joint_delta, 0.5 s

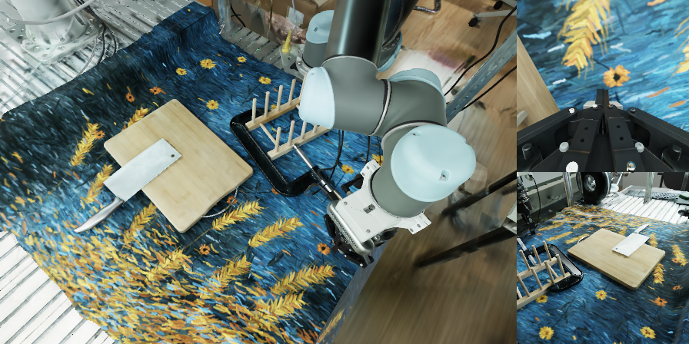R joints 26 -72 96 -113 -90 47, 480 350 15, 0 0 -100, -34 -94 0, 1. Camera 737 296 655, -41 -28 -87, -61 79 3

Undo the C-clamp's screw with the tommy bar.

R529471536491500529499
